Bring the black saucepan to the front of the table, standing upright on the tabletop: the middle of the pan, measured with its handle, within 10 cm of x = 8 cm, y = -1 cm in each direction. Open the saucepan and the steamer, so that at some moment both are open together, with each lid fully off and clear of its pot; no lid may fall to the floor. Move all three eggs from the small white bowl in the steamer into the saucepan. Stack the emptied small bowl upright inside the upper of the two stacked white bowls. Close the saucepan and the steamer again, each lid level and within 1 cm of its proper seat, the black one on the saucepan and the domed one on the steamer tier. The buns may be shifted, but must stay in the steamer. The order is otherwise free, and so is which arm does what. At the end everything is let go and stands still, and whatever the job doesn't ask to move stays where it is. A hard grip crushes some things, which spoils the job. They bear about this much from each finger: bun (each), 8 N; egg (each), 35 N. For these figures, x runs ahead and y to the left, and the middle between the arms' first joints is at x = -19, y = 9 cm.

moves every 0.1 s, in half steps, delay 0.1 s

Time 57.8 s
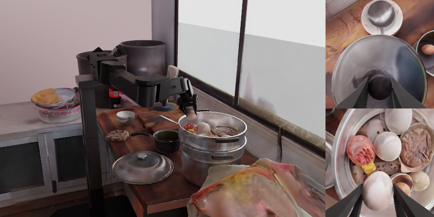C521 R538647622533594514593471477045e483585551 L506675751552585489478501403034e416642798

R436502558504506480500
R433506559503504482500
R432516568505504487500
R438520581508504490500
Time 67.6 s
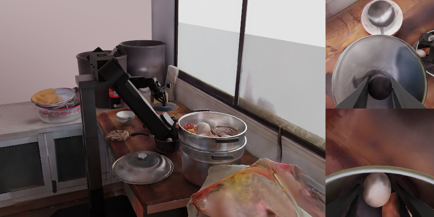C521 R514723704509594533588508453054e504655615 L506675751552585489478501403034e416642798

R485452500512534507500
R475456497512534509500
R475458497512534509500
R481458499512534509500
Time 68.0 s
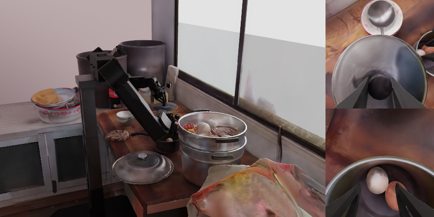C521 R514715703515593534574513433054e500657612 L506675751552585489478501403034e416642798

R481458499512534509500
R480458503514534508500e460534499
R476458506514534508500e457536504
R471448497510530506500
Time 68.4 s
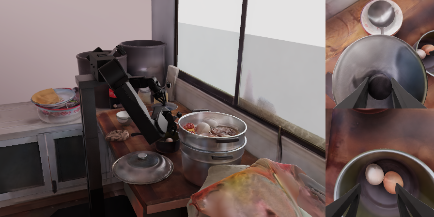C521 R515708698522592533552517416054e496661610 L506675751552585489478501403034e416642798

R473428493509522499500
R483416472500500489500
R493414454490480483500
R513416430481474477500
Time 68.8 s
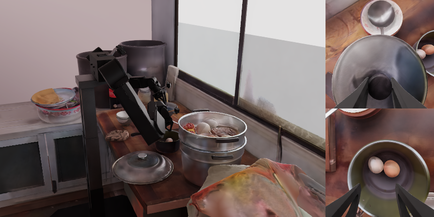C521 R511696693527591530543516411054e497659608 L506675751552585489478501403034e416642798

R513422430479474477500
R501428438480472479500
R499430437481472482500
R503428432480474481500e545390458
